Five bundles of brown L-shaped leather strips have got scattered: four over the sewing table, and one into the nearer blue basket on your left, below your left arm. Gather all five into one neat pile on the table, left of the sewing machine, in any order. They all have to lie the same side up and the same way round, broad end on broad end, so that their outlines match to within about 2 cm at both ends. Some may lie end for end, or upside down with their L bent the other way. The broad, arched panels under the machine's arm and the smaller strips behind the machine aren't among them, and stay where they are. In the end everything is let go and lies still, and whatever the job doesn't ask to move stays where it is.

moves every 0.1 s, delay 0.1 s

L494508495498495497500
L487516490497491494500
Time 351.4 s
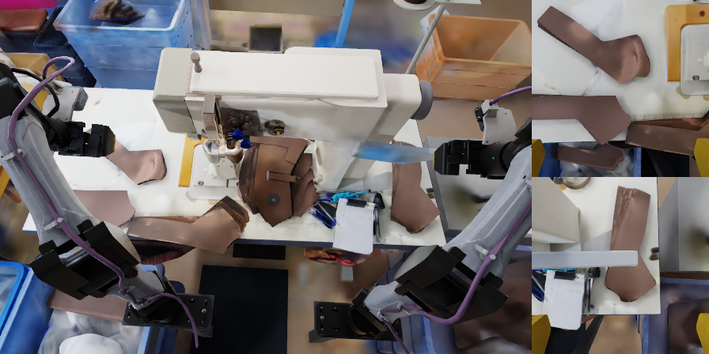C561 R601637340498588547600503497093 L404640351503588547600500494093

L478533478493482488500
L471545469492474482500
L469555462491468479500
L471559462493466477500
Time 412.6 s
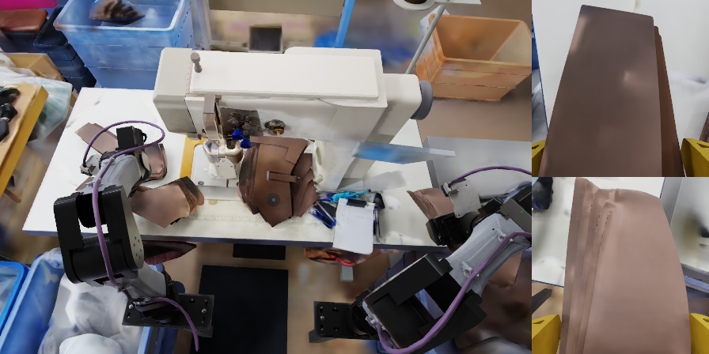C561 R607674323506591542594481528078 L396695351439578509530512595076

R401458494498474510490 L457472592505519501490
R402464493498482514490 L455476588505519500490
R406469487496489515490 L457480577504518501490
R410472482494494515490 L460482569504517502490
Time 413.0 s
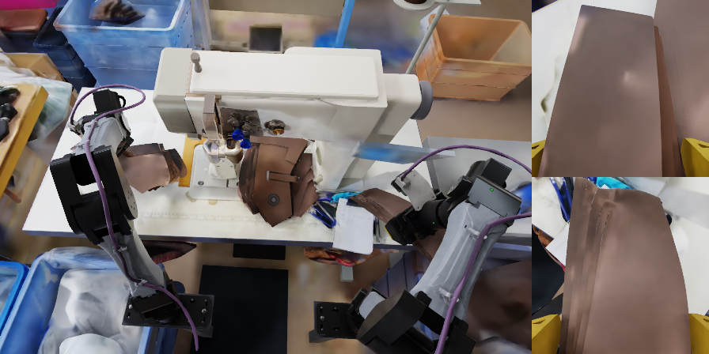C561 R575667322480594528582501557078 L383694378445581519545510589076

R420476476492495511490 L470482553504514503490
R428480472490495508490 L478482543505512504490
R440485473491494503490 L487479529506508504490
R448490476492492499490 L491477521506505505490
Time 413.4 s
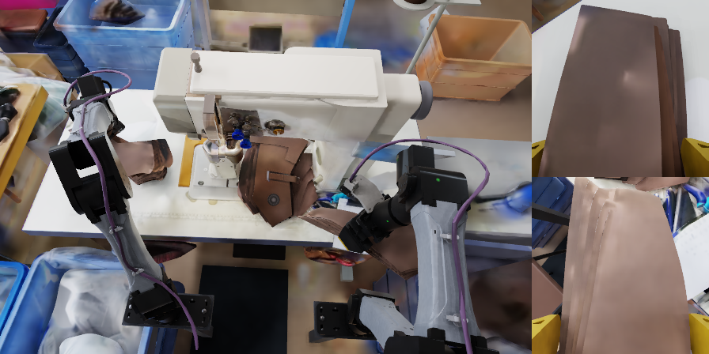C561 R547665313466594504571523566078 L375696392450584524556510582076

R455496482496489493490 L491475517507503506490
R459502488499486489490 L490474517508502506490
R455508497505482487490 L490474518508501506490
R451512504511480488490 L489473517509500507490
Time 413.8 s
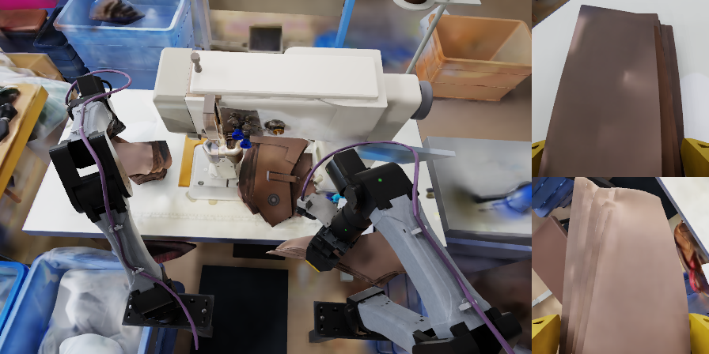C561 R529668303476595480559530575078 L376696392452584524559511580076

R433514515518480495490 L491476515508500506490
R417514524523481502490 L493484510506500505490
R401510534524486513490 L494487508505499504490
R392507539524489521490 L495488507504499504490
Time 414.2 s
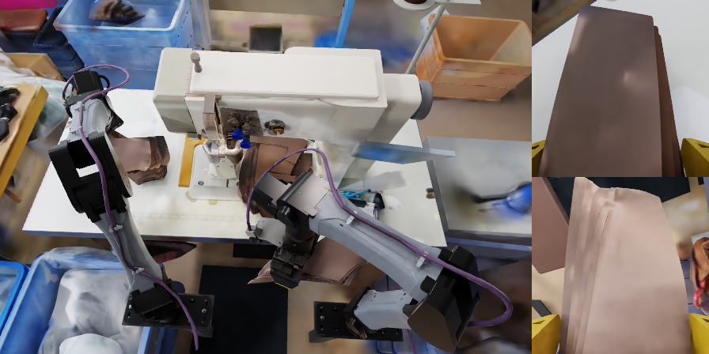C561 R512677298500597476539522589078 L374693395451582528560509580076

R388501546522494529490 L496490505503499503490
R385496550521496534490 L497494502
R383491555520497538490 L499497500
R381487558519496540490 L500498499
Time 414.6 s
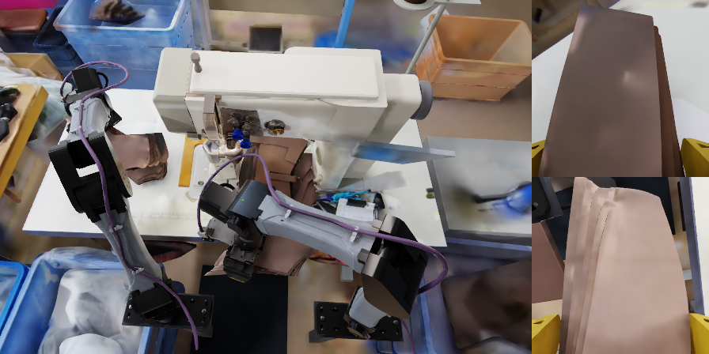C561 R486686306491599486531516594078 L373691397448580530559508580076

R379483559519496541490 L501498499
R376480557518495543490 L501498499
R371476562522495547490 L501498499
R366471570525495551490
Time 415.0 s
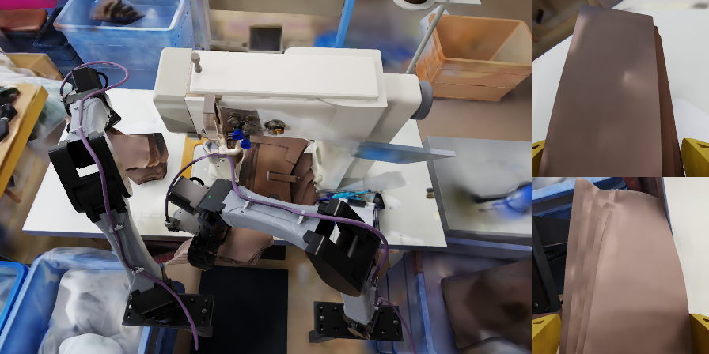C561 R461695313474596486524520595078 L373691397448580530559508581076

R365465577529496554490
R364458584532498558490
R500500500500500500490 L500500500
R500500500500500500490
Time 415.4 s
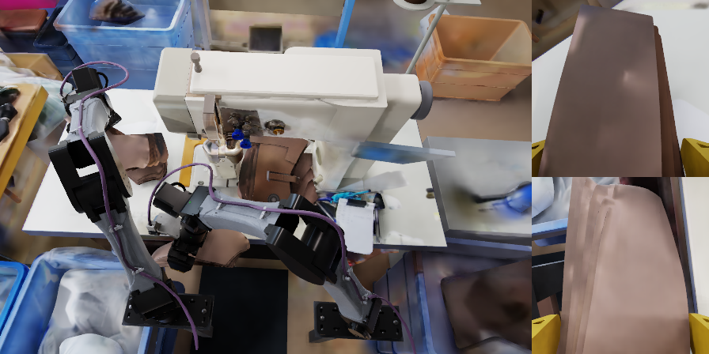C561 R449706313468592480520528594078 L373691397448580530559508581076

R497498501
R497498502
R497497502
R496497502502499502490
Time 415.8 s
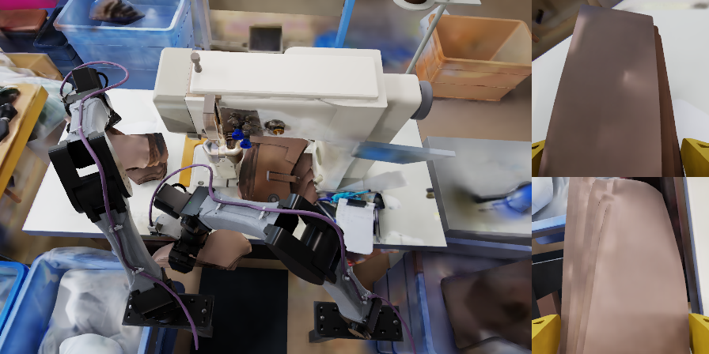C561 R450706313469593479521528594078 L373691397448580530559508581076

R496496503502499502490
R496496503502499503490
R496496503502498503490 L500509500
R496496503502498503490 L500517501501499500490
R496496503502498502490 L500523500
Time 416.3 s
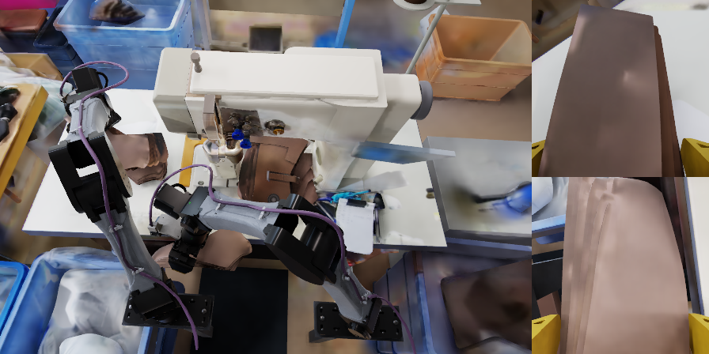C561 R450706313469593479521528593078 L373691397448579531559508581076

R496496503502499502490 L501529498
R496496503502499502490 L501529498
R496496503502499502490 L501530499
R496496503502499502490 L501526499
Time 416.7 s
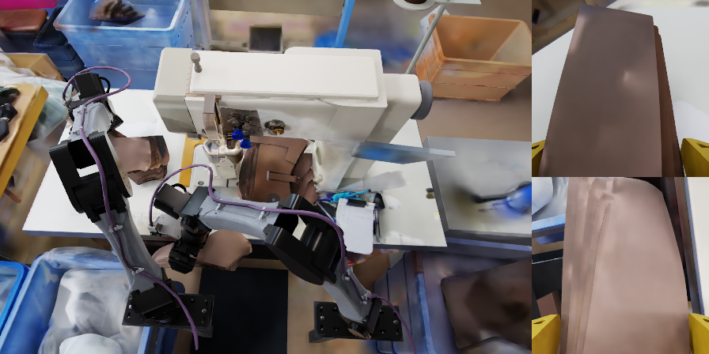C561 R450706313469593479521528594078 L373694397447579532559507581076

R496496502 L501524498
R496496502 L501522498497499499490
R496496502 L502523497497499498490
R496497502 L502524496496499498490
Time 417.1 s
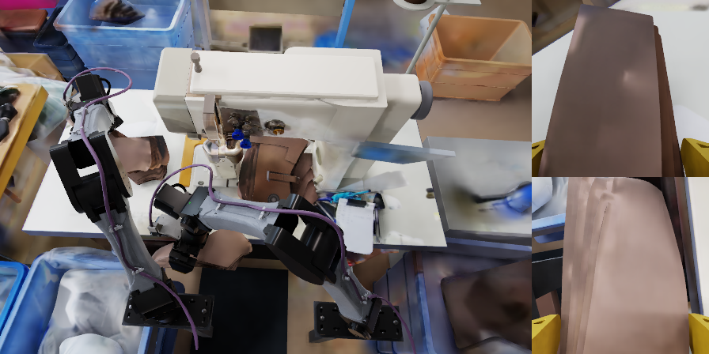C561 R450706313469593479520528594078 L372695398446577534559506581076

R497497502 L503524495496499498490
R497497501 L503523495496500498490
R498497501 L502518496496500498490
R498497501 L501509498
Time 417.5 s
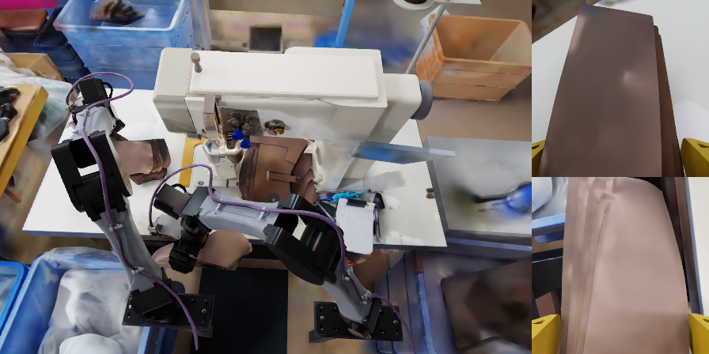C561 R450706313469593479520528594078 L373699397447579531558507581075

R498497501
R498497502 L500496501
R498497501 L500496501
R498497501 L500496501
R498497501 L500496501
R498497502 L499496501
R498497501 L499496501
R498497501 L500496501
R498498501 L500496501
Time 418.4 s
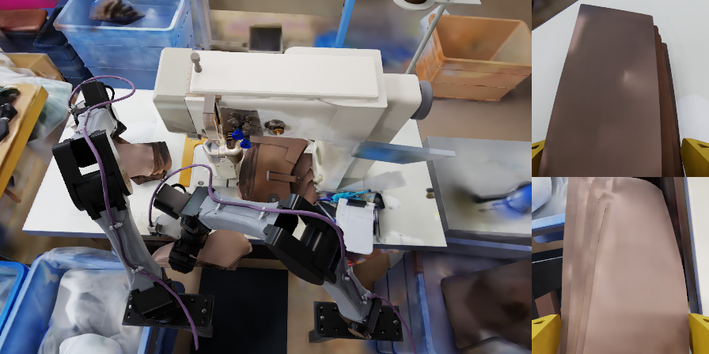C561 R450706313469593480520527594078 L373702397448580530558508581075

R498497501 L500496501
R498498501 L500496501
R499498500 L500497501
hold
hold
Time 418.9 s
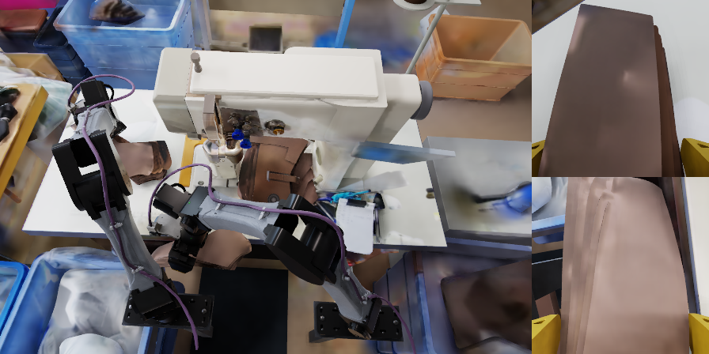C561 R449706313469593480520527594078 L373701397447579531558508581075

hold
hold
hold
hold
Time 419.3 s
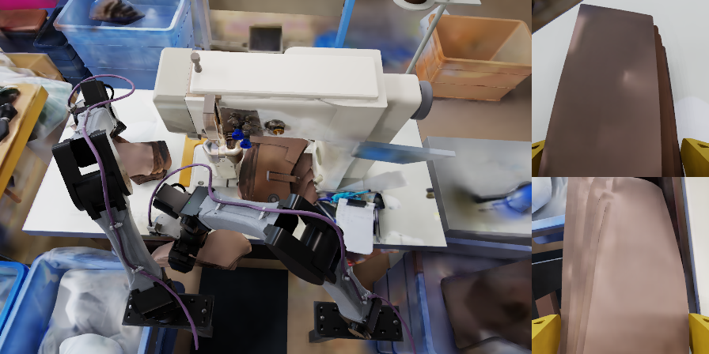C561 R449706313469593480520527594078 L373701397448580530558508581075

hold
L500499500501500500519
L500499500501500500519
L500499500501500500515
hold
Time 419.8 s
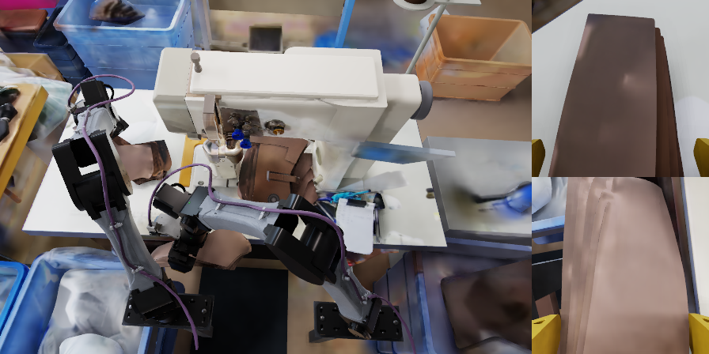C561 R449706313469593480520527594078 L373701397448580530558508581093

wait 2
R500495498 L501490500
R500490495 L500480500
R500486494500499501490 L499463499
R500481493 L498448497
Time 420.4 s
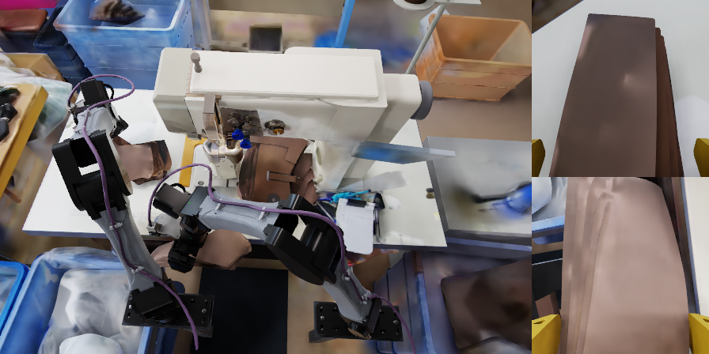C561 R449706313469593480520527594078 L373701397448580530558508581093

R500477493501499502490 L494439476500498498500
R501476494501499502490 L490439453499496495500
R501475494503499502490 L488452429497494491500
R502474494504499503490 L489467416496494489500
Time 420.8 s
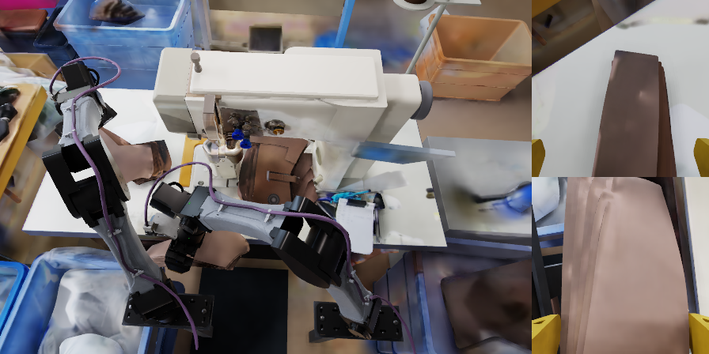C561 R448701312465592482518526595078 L369682392447579531556505583093

R498466496509499507490 L500487417494496487500
R495459498514499511490 L509500426494498486500
R482465510517498514490 L515506448495501487500
R467474522519498516490 L517507462496503489500
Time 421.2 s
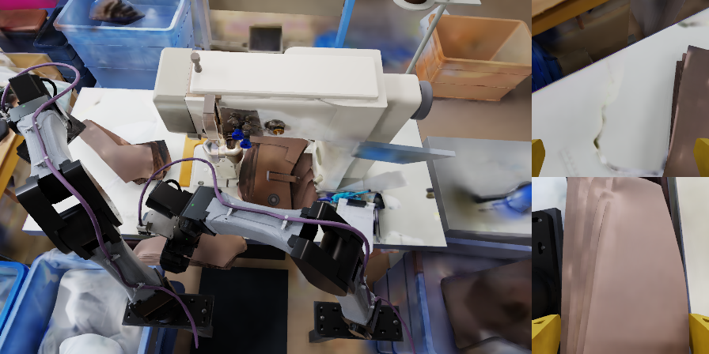C561 R446689310457590488513519597078 L364672367450583525547501588093

R456489538518499514490 L514506479497504492500
R450496549518500513490 L512507488497504494500
R445502553516500512490 L509507493497503496500
R448510554513500509490 L508508494497503496500
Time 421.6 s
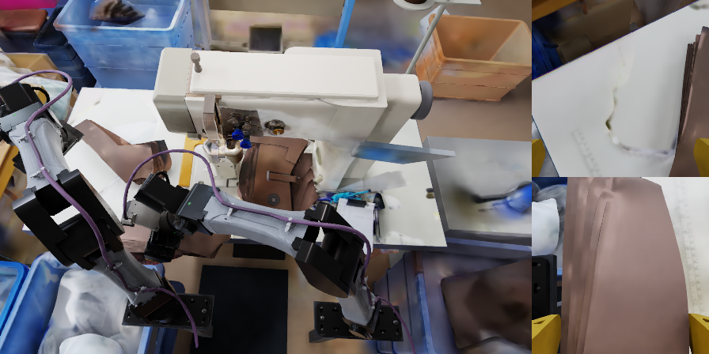C561 R435682317444583500509507599078 L366672361454585525547499588093

R454514554511500506490 L508507494497503496500
R457514554510501505490 L508507494497503496500
R464521548509500504490 L507506494498502497500
R470531543508500503490 L504503496
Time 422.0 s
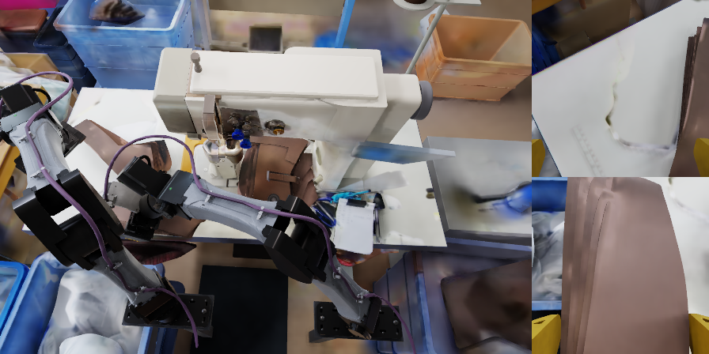C561 R420682330437578506508499600077 L367673360457587524549500587093

R482540531505500500490 L502500497
R489543523504501499490 L499498499
R494539517504501500490
R494534515504501501490
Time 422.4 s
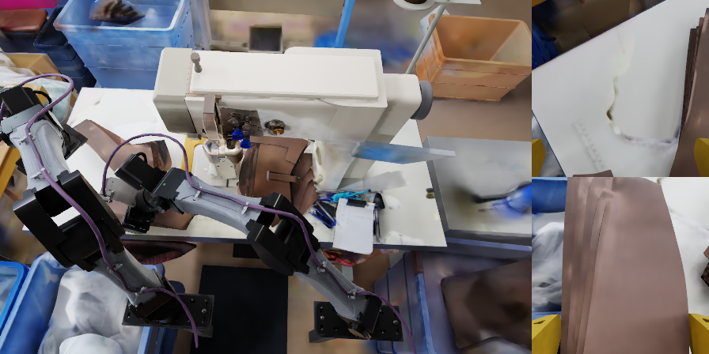C561 R416690336437577508508497600077 L368674359458588524549500587093

R495536513504501501490
R497540511503501499490
R498537510502501499490
R499534510502501498490
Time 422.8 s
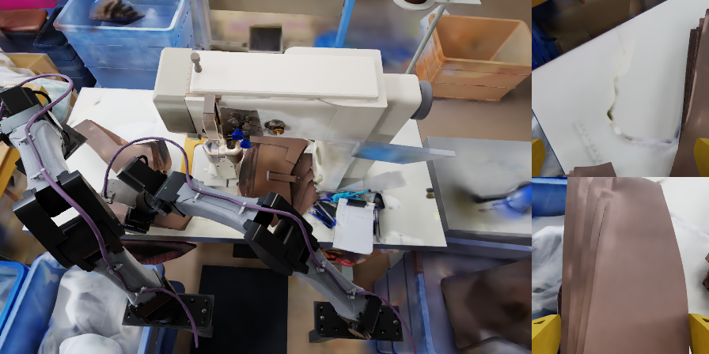C561 R415693336435576509508495600077 L368674359458588524549500587093

R499531510502501498490
R499529510502501498490
R500529509502501497490
R501530509502501497490
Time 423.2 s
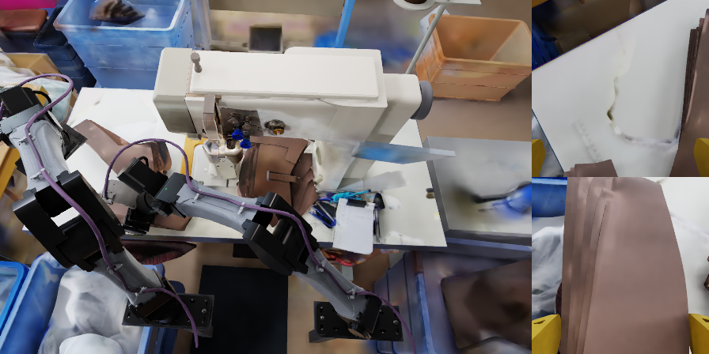C561 R414694337434575509508495600077 L368674359458588524549500587093

R502527508501501497490
R503517506
R501504506
R500495505
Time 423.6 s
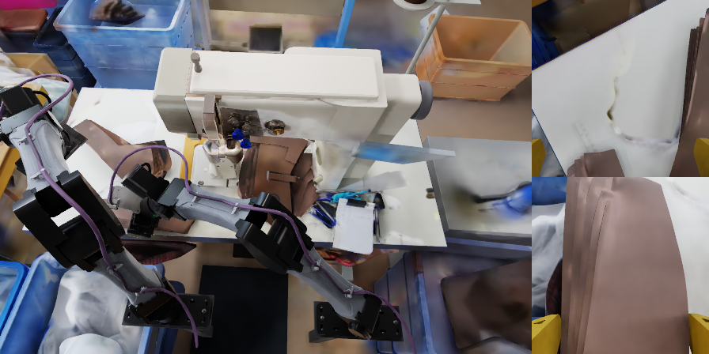C561 R415702337437577509508495600077 L368674359458588524549500587093

R499494503
R499495501
R499496499
R500496499
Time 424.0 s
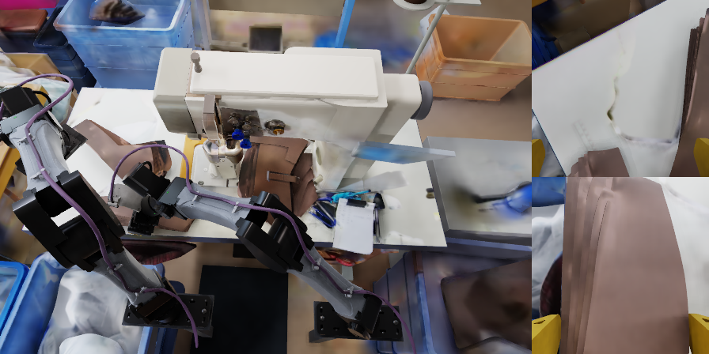C561 R415702339437577510508494599077 L368674359458588524549500587093

R500496499
R500496499
R500496499
R500497499
R500497499
R500497500
R500497499
R500497499
R500497500
R500497500
R500497499
R500497499500500500517
R500497500500500500517
R500497500500500500514
R500497499
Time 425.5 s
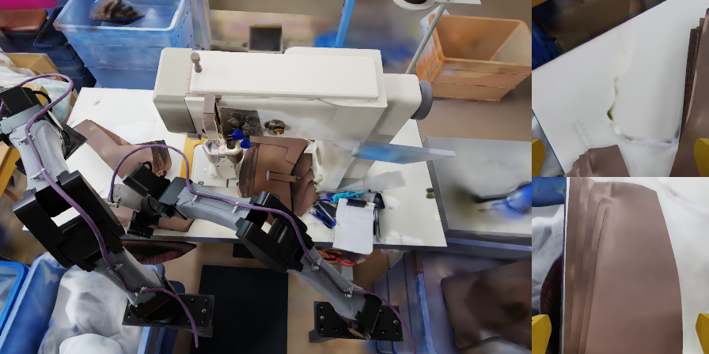C561 R415702339437577510508494599092 L368674359458588524549500587093

R500497500
R500497500
R500486499
R500476499
R501458499 L511503501500499498500
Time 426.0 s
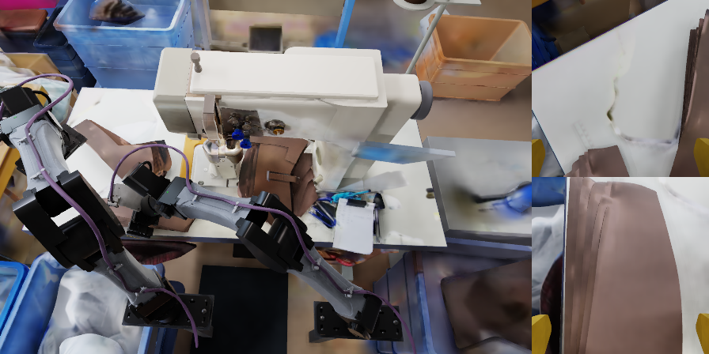C561 R414701339437577510508494599092 L368674359458587524549500587093

R504446498 L522505502500498497500
R531444493498505495500 L541510498500495493500
R557449487496510491500 L557512495500492491500
R582468480495514487500 L569514486499488489500
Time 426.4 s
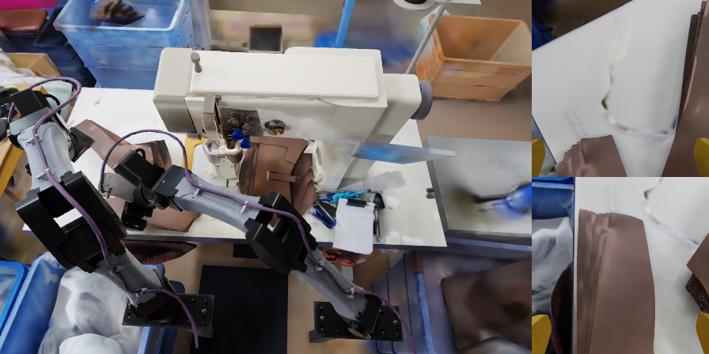C561 R416685338436576512509493599092 L374677359461589523547498588093

R593489478493517485500 L574517476497484487500
R597508481493518484500 L573521465495480487500
R596516485493519484500 L571523458493478488500
R597514489493521487500 L561522455492479491500
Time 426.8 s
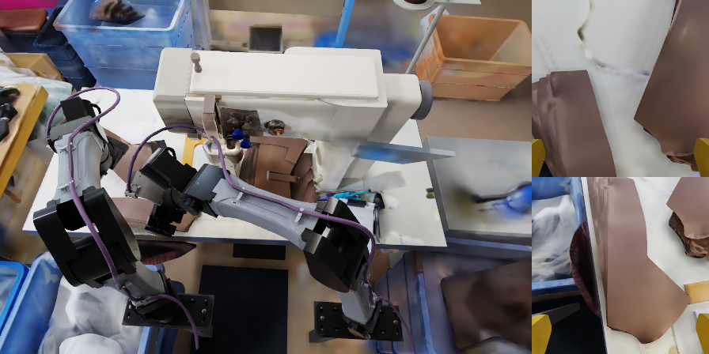C561 R442674330445582517521494598092 L398683354470593520538493592093

R597506491494522490500 L551518456491480493500
R597500492495523494500 L535513461492483495500
R596498492495523496500 L524510466492485497500
R596502490495525498500 L513506474493490499500
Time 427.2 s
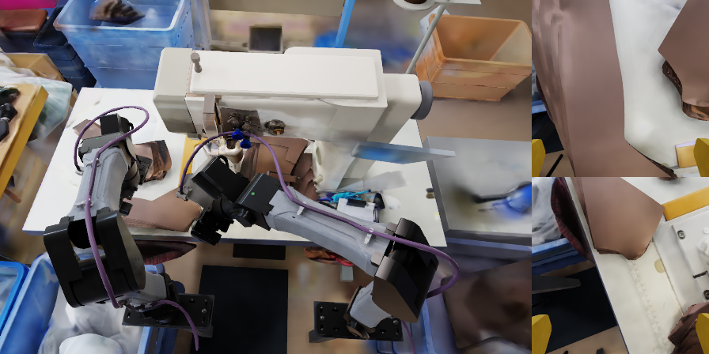C561 R471671327453585525540495592092 L413688344475596512523493597093

R595505489494526499500 L508503481493494500500
R588509486494525500500 L504501485493496500500
R580511485494524501500 L503501486493498501500
R561516485494519500500 L503501486493499501500
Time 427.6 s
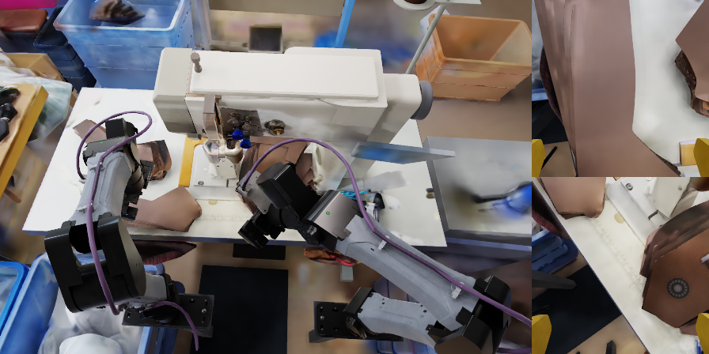C561 R500665324455581537561498579092 L415689342476596511516493598093

R545520486493515499500 L503501486493500501500
R526523490492509497500 L502501488494500500500
R515523493492506495500 L501501490495500500500
R508522495492503495500 L501500494497500500500
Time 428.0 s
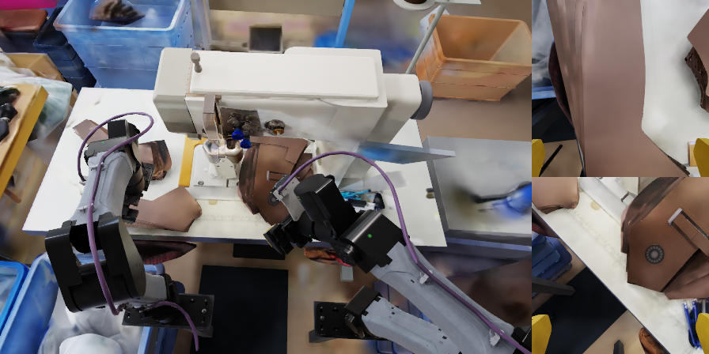C561 R512664321456579543571501570092 L416689339475597507516497599093

R506520495493503495500 L501500497
R506520495493502495500
R506520495494502496500
R505518496494502496500
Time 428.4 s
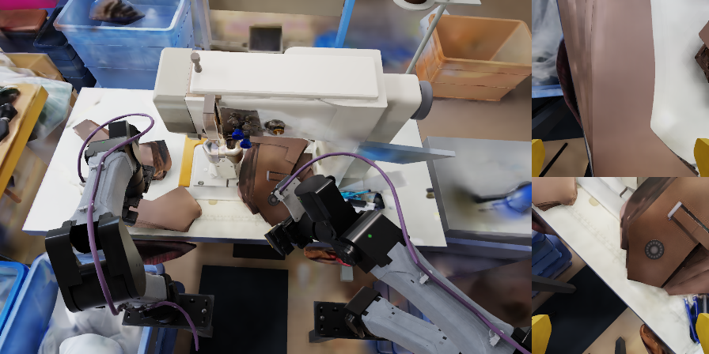C561 R513665320458580542572502569092 L416689338475597504515500599093

R504513498496501497500
R501506500
R501502500
hold
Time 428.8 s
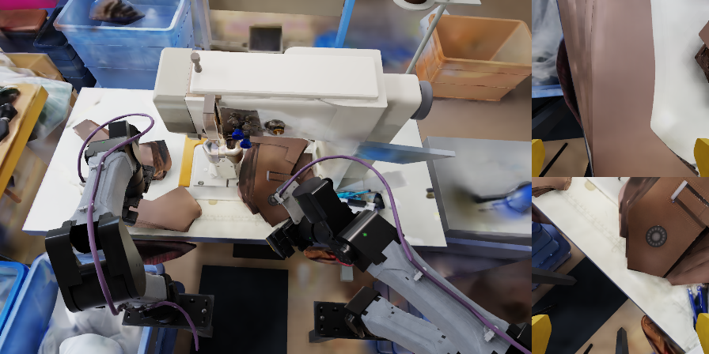C561 R514669320461583539573502568092 L416689338475597504515500599093

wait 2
L497504500500498500500
L495509498
L494519497500496500500
L494529497500496500500
L493531502501496501500
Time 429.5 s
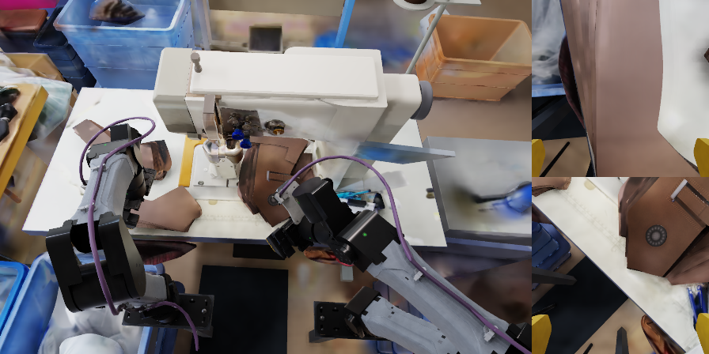C561 R514669320461583539573503568092 L416692336475597502515501599093

L492531506502497501500
L492528509503498501500
L493527508502498501500
L494525507
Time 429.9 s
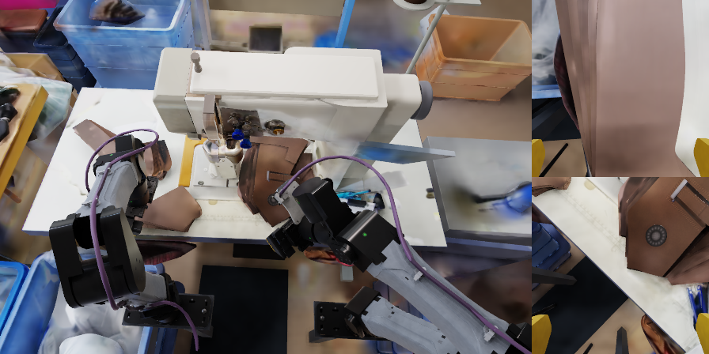C561 R514669320461583539573503568092 L416699335475597502514502599093

L494525506
L495523505
L496520504
L496514504
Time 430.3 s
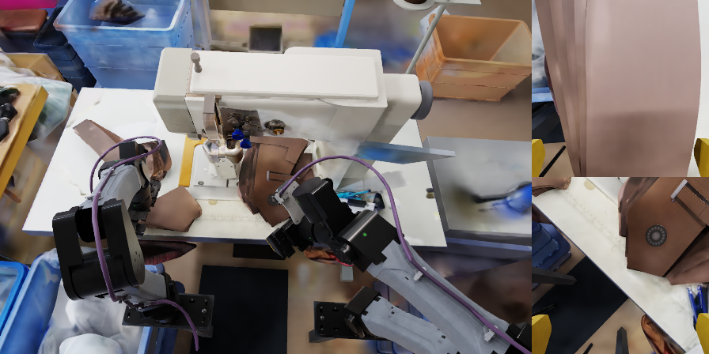C561 R514669320461583539573503568092 L416706336475597502513501599093

L496510504
L496508503
L496508502
L497508501
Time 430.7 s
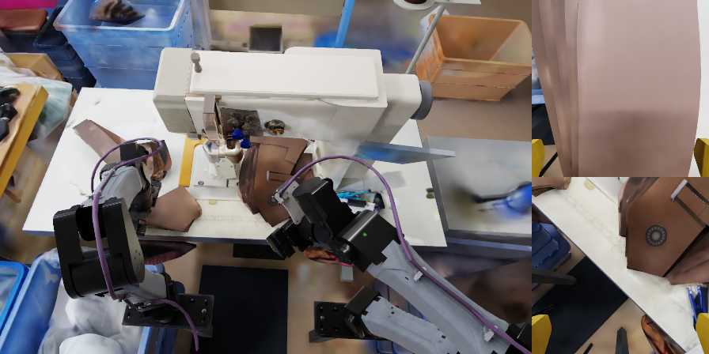C561 R514669320461583539573503568092 L416707337475597504513500599093

L497508501
L497507500
L498504500
L498501500
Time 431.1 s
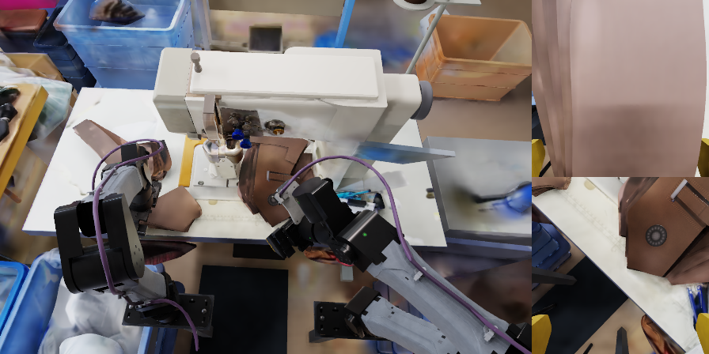C561 R514669320461583539573503568092 L415709337475597503512500599093

hold
hold
hold
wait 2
L500500500500500500464
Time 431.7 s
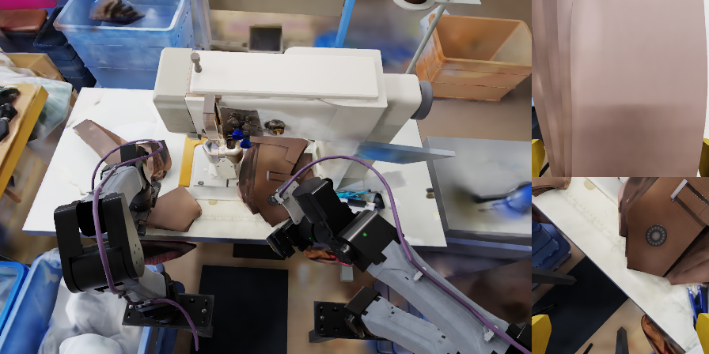C561 R514669320461583539573503568092 L415709337474597503512500599093

L500500500500500500464
L500500500500501500478
L501500499500501500479
L501500499500501500480
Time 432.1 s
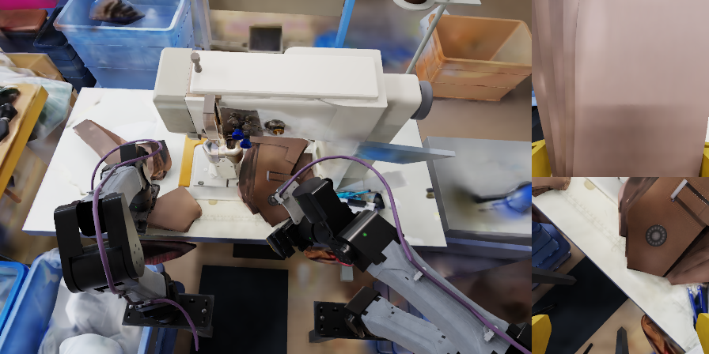C561 R514669320461583539573503568092 L415709337474597503511500599078

L501500499500501500480
L500489500
L500479500
L499461502
L498444504500502500490
L488435528502508500490
L479437545502514500490
